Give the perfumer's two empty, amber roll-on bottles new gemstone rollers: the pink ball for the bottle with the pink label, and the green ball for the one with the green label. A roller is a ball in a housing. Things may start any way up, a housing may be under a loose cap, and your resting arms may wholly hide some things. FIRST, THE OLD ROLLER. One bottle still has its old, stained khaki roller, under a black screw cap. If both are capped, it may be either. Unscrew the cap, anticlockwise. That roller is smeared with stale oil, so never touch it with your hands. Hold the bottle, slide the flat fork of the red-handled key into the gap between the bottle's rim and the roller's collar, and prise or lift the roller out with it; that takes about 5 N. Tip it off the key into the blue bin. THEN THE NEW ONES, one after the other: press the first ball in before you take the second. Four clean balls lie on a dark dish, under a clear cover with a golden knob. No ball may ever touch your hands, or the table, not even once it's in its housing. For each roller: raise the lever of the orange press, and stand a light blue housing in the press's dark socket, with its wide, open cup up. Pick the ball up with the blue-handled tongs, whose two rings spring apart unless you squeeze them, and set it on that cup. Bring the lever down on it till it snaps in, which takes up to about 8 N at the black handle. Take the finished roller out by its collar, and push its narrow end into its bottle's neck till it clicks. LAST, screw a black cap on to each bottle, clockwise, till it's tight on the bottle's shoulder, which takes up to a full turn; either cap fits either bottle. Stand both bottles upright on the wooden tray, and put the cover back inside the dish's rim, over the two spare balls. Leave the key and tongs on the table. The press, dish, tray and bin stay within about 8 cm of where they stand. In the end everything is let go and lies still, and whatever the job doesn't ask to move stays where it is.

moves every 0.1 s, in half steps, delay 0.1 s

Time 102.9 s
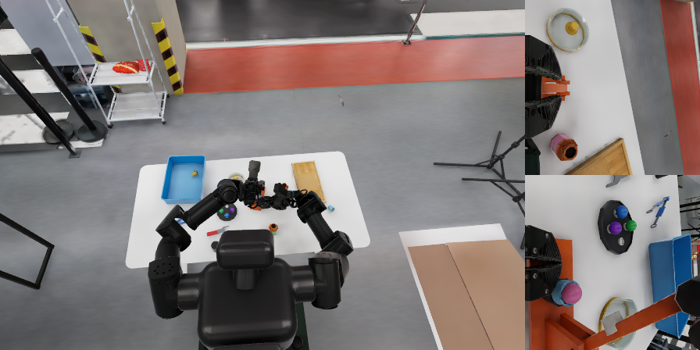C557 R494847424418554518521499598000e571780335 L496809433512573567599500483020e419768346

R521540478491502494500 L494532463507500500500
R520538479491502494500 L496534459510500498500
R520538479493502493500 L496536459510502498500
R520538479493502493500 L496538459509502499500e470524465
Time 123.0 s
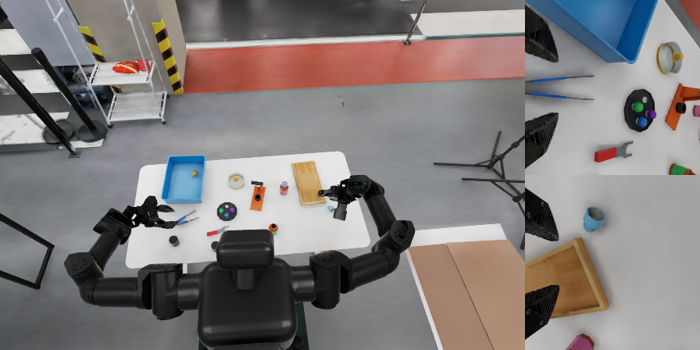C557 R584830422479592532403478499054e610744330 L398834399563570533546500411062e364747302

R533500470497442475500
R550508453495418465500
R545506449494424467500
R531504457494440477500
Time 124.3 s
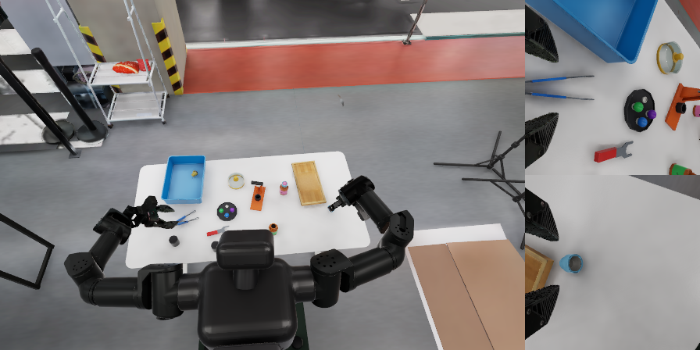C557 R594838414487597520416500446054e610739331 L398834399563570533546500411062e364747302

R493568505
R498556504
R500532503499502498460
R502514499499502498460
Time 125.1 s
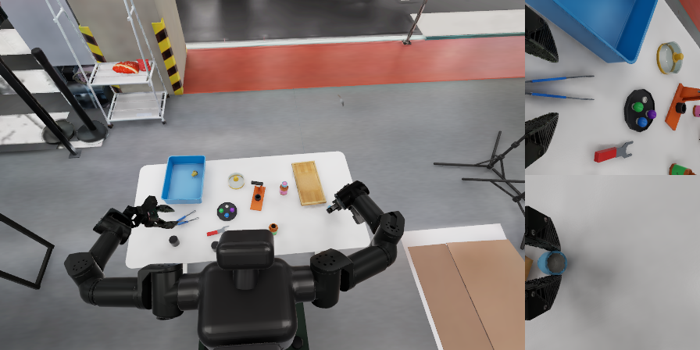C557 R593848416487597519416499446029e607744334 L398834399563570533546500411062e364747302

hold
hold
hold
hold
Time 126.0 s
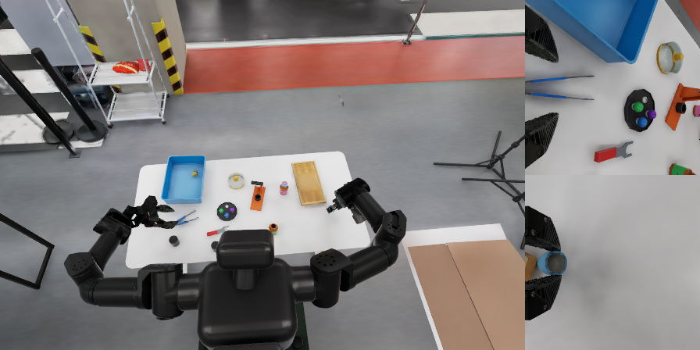C557 R590841415487597519411497455029e608744334 L398834399563570533546500411062e364747302

R415468549508578533490
R408490540505586538490
R445494526502558528490
R440500520500564532490
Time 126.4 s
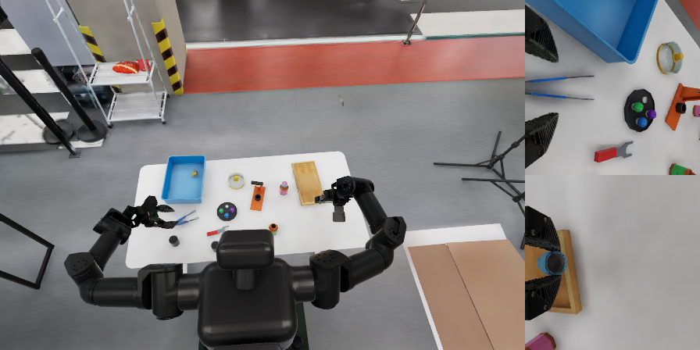C557 R574837422478593531403477500029e606750331 L398834399563570533546500411062e364747302

R418496526498582543490
R397502516495588552490
R398502508492586555490e476586434
R393500504491584557490e458596432
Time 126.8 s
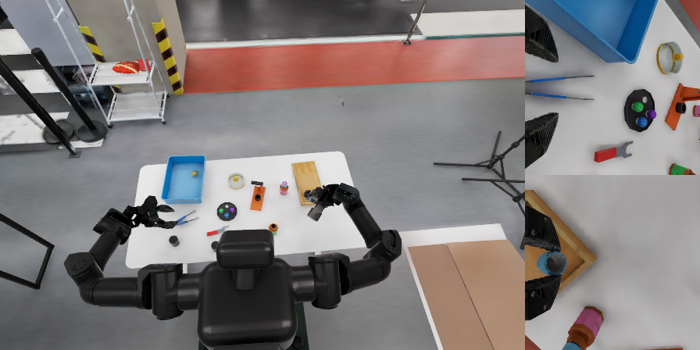C557 R556837427472585544433450555029e603763322 L398834399563570533546500411062e364747302

R393496504490582563490
R393494504490580566490
R395494503488578570490
R394492498484574572490
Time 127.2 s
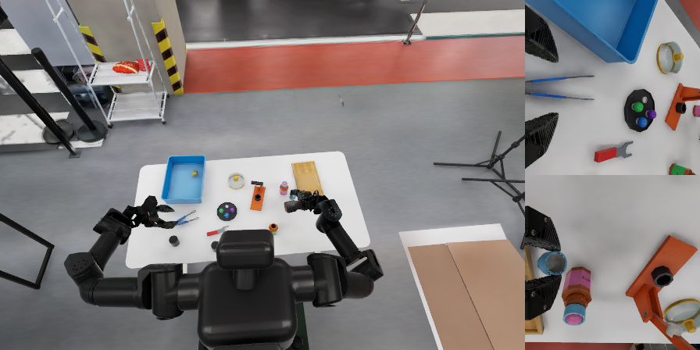C557 R534837428464574556501440580029e587782311 L398834399563570533546500411062e364747302

R397492496482570576490
R398490493480568577490
R405494486478564576490
R407492482478560576490
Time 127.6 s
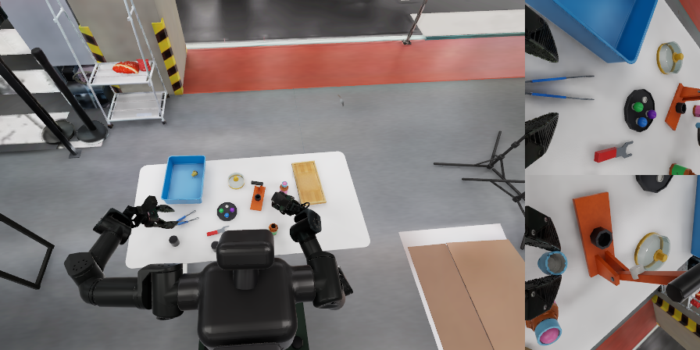C557 R512836426456561566564470570029e562794302 L398834399563570533546500411062e364747302

R437496483482544559490e420510463
R461500486487530541490e471502476
R492500496494514516490
R499500498497504507490
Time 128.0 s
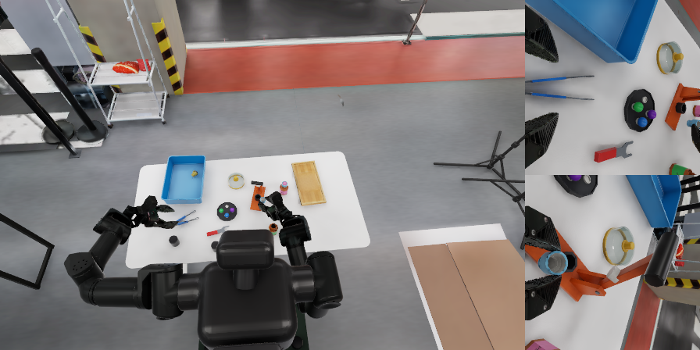C557 R501836423454553571584500555029e548797296 L398834399563570533546500411062e364747302

R508498501
R508498501
R507498503
R507498503
R506498501
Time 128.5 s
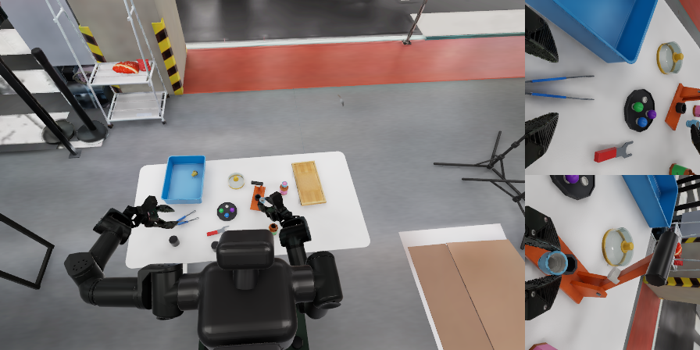C557 R501836424454553571584500555029e547797295 L398834399563570533546500411062e364747302

hold
hold
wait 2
R487504519499500498490
R475508537
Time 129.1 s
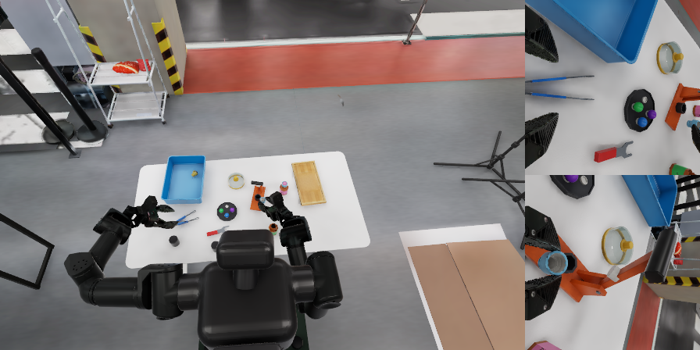C557 R502836424454554571584501554029e547797298 L398834399563570533546500411062e364747302

R462504551498500497490e504494565
R462504551e512492570
R478506532
R491512511
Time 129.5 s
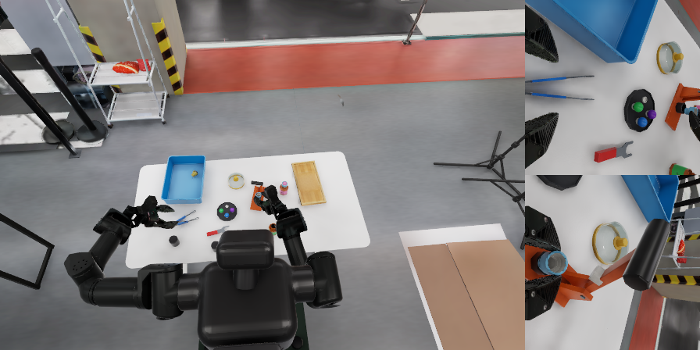C557 R495837433455555570584500554029e548796306 L398834399563570533546500411062e364747302

R500516500
R500514500e534496513
R500510500e534496513
R502508499
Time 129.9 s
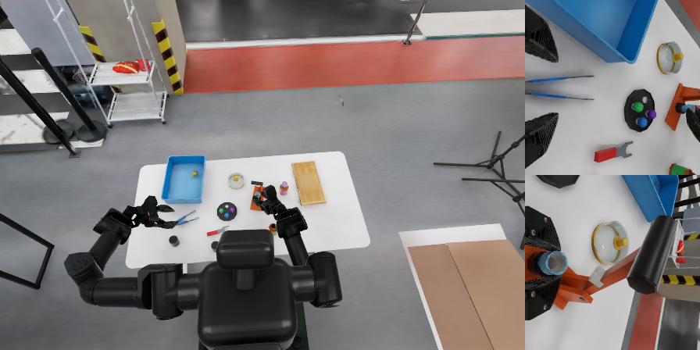C557 R495839433455555571584500554029e550796308 L398834399563570533546500411062e364747302

R499504498
hold
hold
L507516503
L512534506
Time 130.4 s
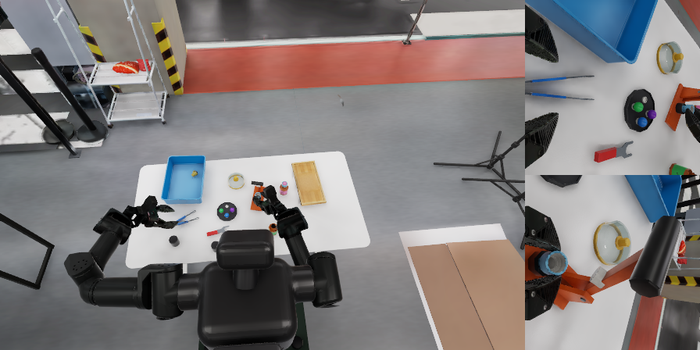C557 R495840433455555570584500554029e552795308 L398835399563570533546500411062e365748302

L520554508
L522564511
L521558510
L514546510
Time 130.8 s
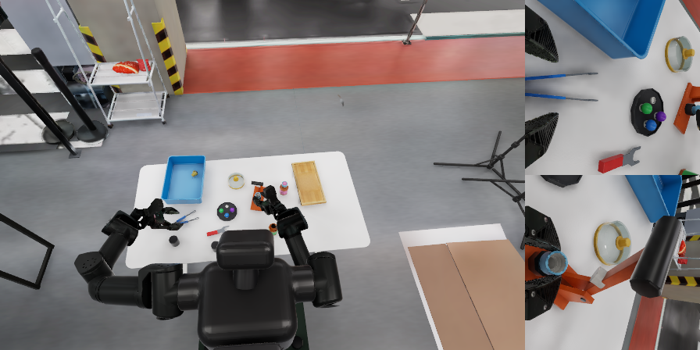C557 R495840433455555570584500554029e552795308 L403846401564570533546500411062e368755305

L505522507500500500465
L500508503500500500465
L497500502501500502472
L498500501500500500488
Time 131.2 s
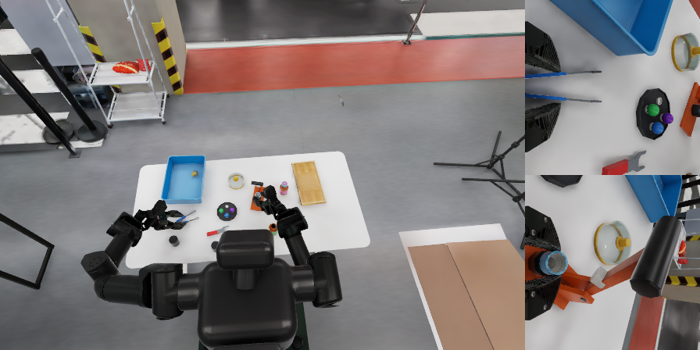C557 R495840433455555570584500554029e552795308 L404849401563570533546500411031e370758307

hold
hold
hold
hold
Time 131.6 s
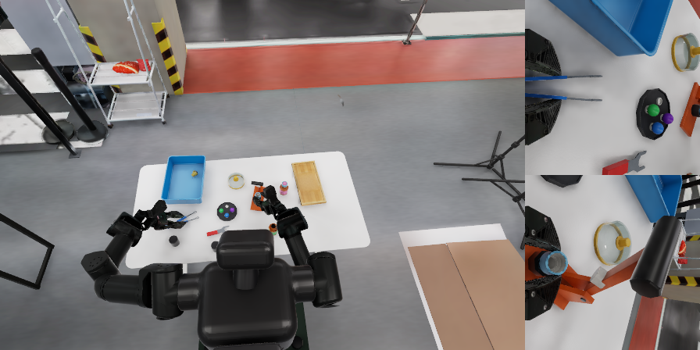C557 R495840433455555570584500554029e552795308 L404849401564570533546500411029e370757307

R500508500 L498484501
R500514500 L500470500
R500510500500500500517e525496512 L516442509499510506500
R498502501500500500517e535494515 L531424517496518512500
R500498503500498497515 L564426536497534519500
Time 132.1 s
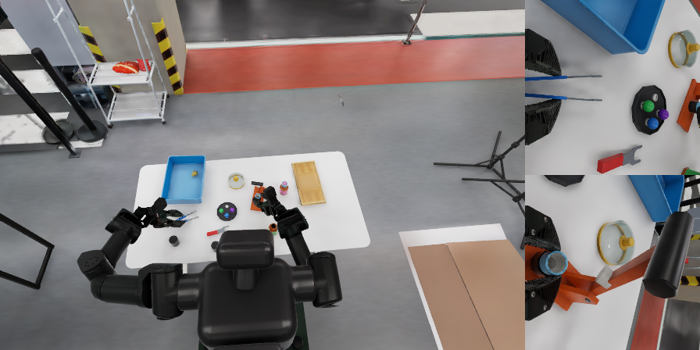C557 R496842433455556570584500554038e554795309 L406841402562574527541499409029e370754310

R497496502502498499507 L583448542494546526500
R509484489 L614460555497558531500
R519474475e544496486 L621466562499564537500
R536454458501494502500e573490479 L599478551501550529500
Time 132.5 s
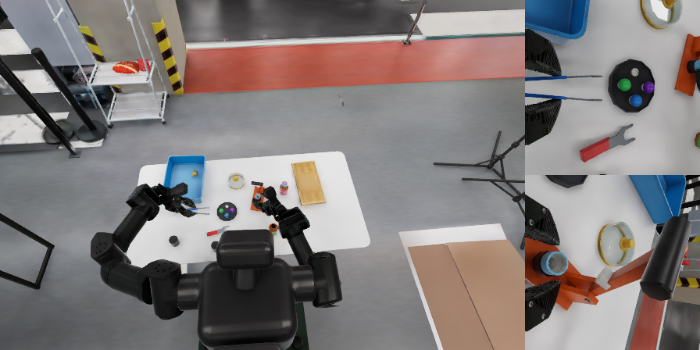C557 R497840431455555570584500554044e561794309 L425834409548588501503499400029e377754324

R546442446502486499500 L569488540502534520500
R558440457502460499500 L523500518501516512500
R564446470501438502500 L512498506
R592454492504426499500 L494500499
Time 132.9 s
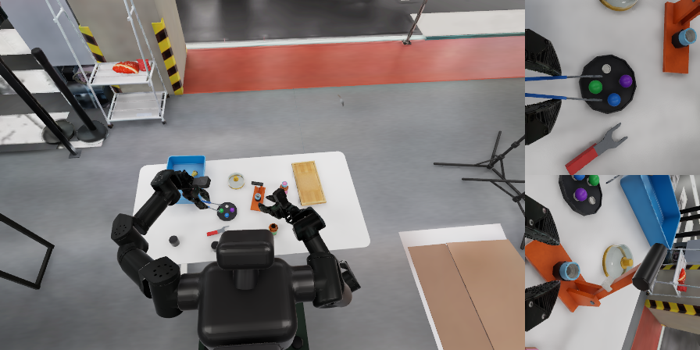C557 R506829420436555554565502576044e578787310 L434833414540592495488500401029e386754336

R592464492504416499500 L497500500
R579484498502436496500 L497500500
R557494504502458496500
R521498502502480499500
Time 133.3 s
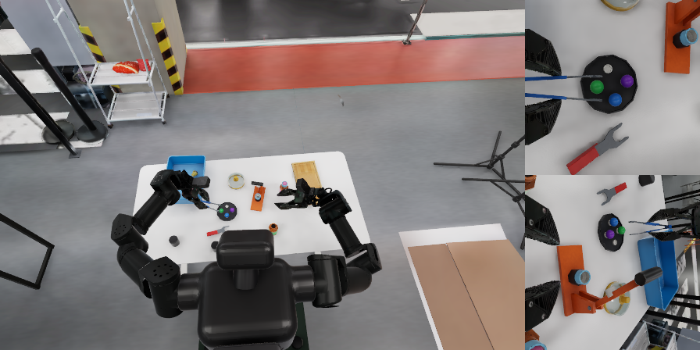C557 R519825417418554518522500598044e592776321 L434833414540592495488500401029e386754336

R511500509
hold
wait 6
L507514500502498499500
L514526500
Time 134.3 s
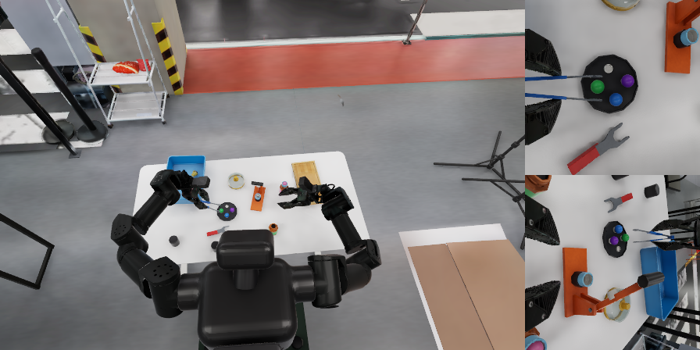C557 R520825418418555517520500598044e592774324 L434833415540592496488501401029e386754336

L512532496
L508528497
L503526498
L503526498
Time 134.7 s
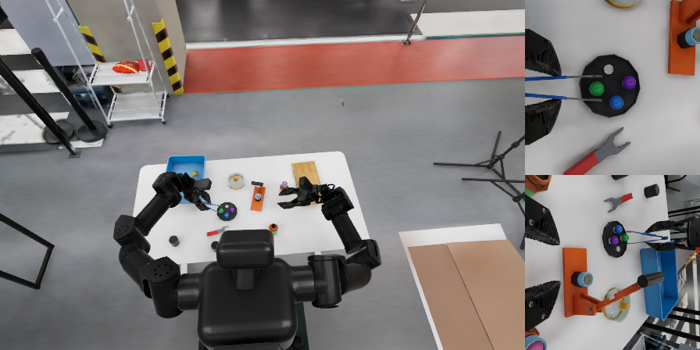C557 R520825418418554517520500598044e592774324 L435838415540592496489501401029e387756336

L503518498
L502510496
L503504498499500498483
L503504498499500498483
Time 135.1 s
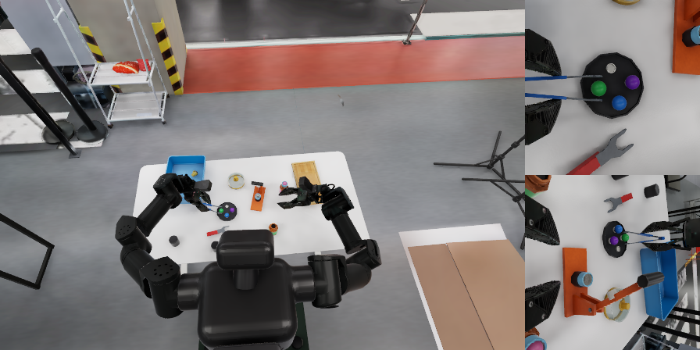C557 R520825418418554517520500598044e592774324 L435840415540592496489501401026e388757337

L504504499499500498486
L506502498500500500490
L506502498500500500490
L503502498500500500490
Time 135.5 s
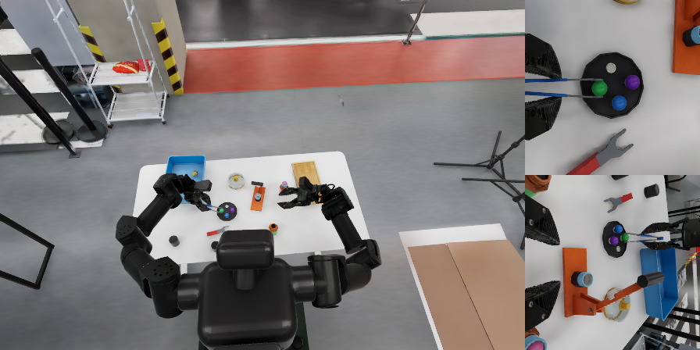C557 R520825418418554517520500598044e592774324 L435840415540591496489501401022e388757337

hold
hold
hold
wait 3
L500500500500500500514
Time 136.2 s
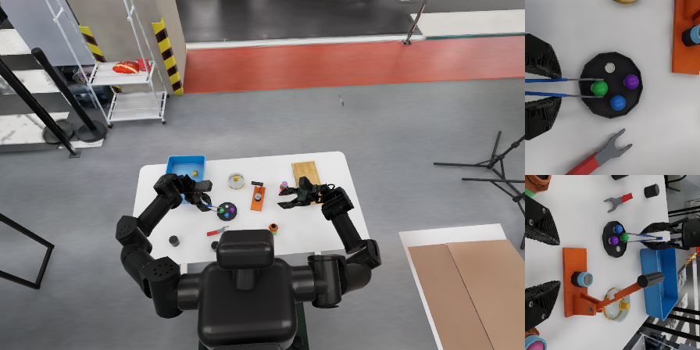C557 R520825418418554517520500598044e592774324 L435841414540591496489500401022e388757337

hold
L500498500500500500496
L500498503500500500490
L500498503500500500490
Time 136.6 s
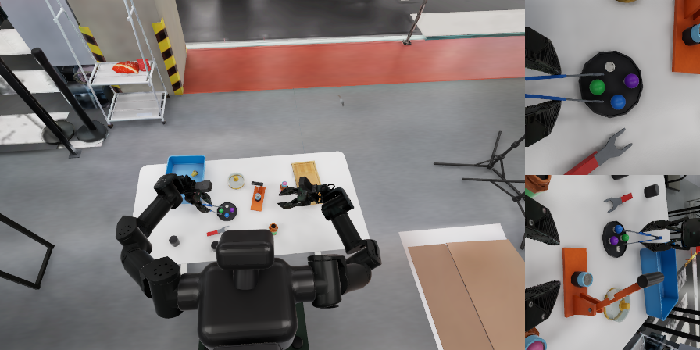C557 R520825418418554517520500598044e592774324 L435841414540591496489500401026e388757337

L500498503500500500495
hold
hold
hold
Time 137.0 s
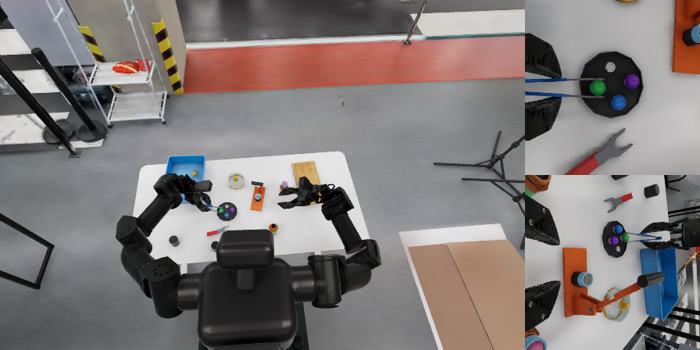C557 R520825418418554517520500598044e592774324 L435841414540591496489500401023e388757337

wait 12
L500500500500500500494
L500500500500500500494
L500500500500500500490
L500500500500500500490
L500500500500500500491
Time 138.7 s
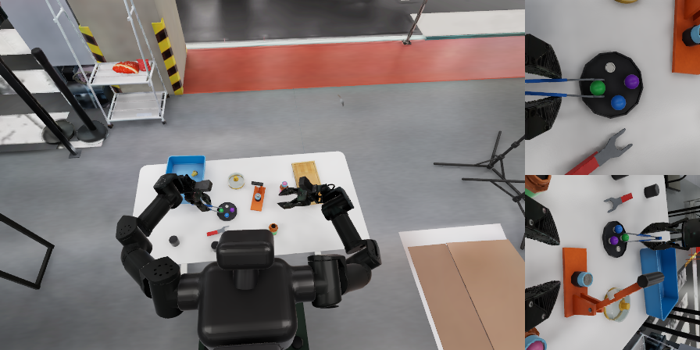C557 R520825418418554517520500598044e592774324 L435841414540591496489500401022e388757337

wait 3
L500486500
L500470500
L511442505502498499490
L521422510502494499490
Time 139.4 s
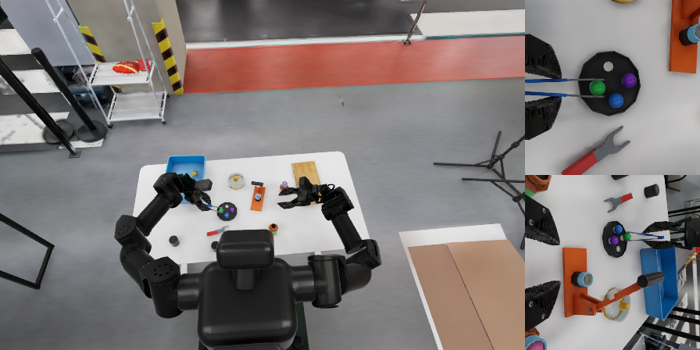C557 R520825418418554517520500598044e592774324 L436836414540591495490499401022e388756337

L554432521502488499490
L579452530503482500490
L607474531502478499490
L616486534502474499490
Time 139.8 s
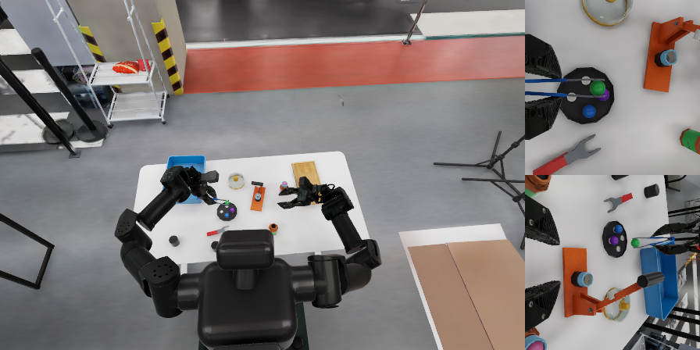C557 R520825418418554517520500598044e592774324 L449826419540592501503500400022e392755341

L616500534502474499490
L616504534502474499490
L587510527502480499490
L565512520500486500490e564522514
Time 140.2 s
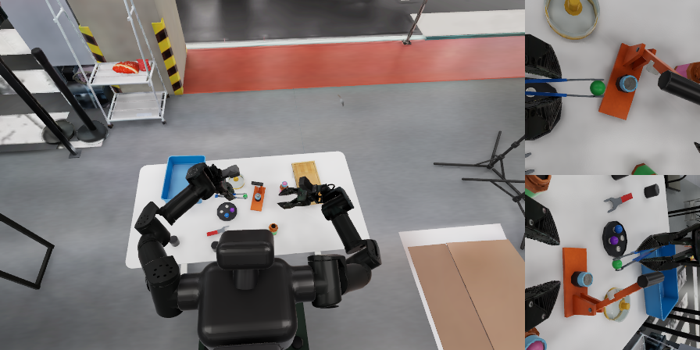C557 R520825418418554517520500598044e592774324 L471827425540591509520501402022e405758348

L527510511500490500490e535516505
L515506497
L496502501
hold
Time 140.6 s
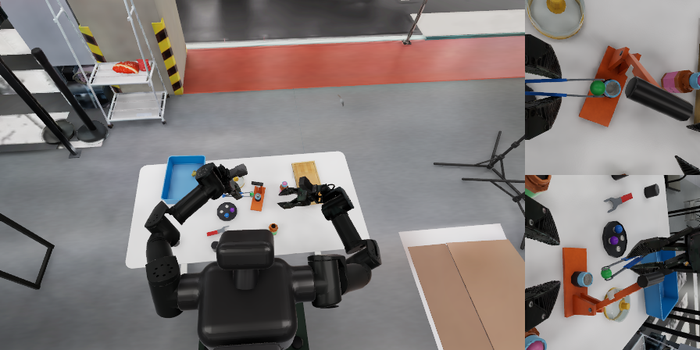C557 R520825418418554517520500598044e592774324 L475828426539591510524501403022e412760349

hold
L521504505
L543508509
L546516507
L529522507
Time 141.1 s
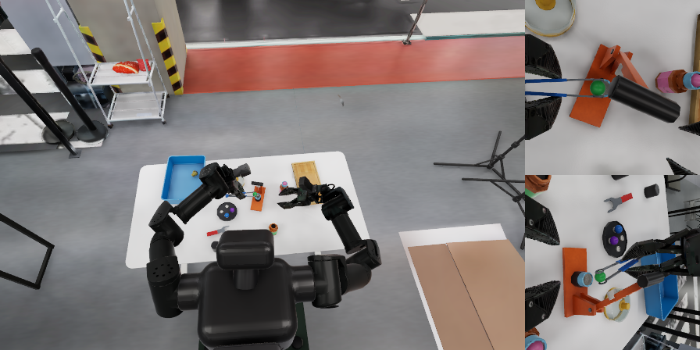C557 R520825418418554517520500598044e592774324 L481830428540591510524501403022e415760350

L509518503
L504510499
L500504500498500501514
L500504500498500501507
